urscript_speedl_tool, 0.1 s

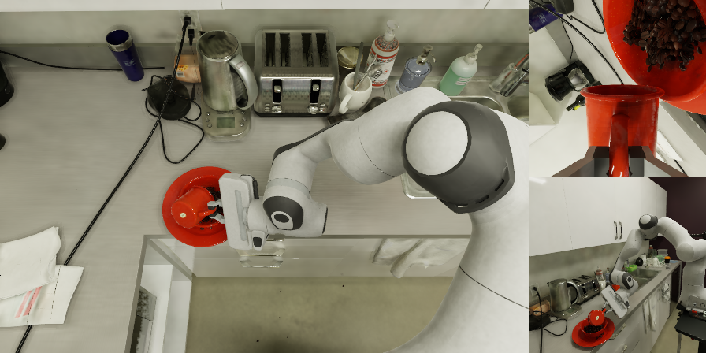R -136 807 311, -95 25 19, 8 77 -63, 12. Camera 1141, -1 89 45, 100 1 0

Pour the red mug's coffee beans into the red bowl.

speedl(in_tool([0.018, -0.023, -0.019, 0.18, -0.08, 0.64]), a=5)
rq_move(255)
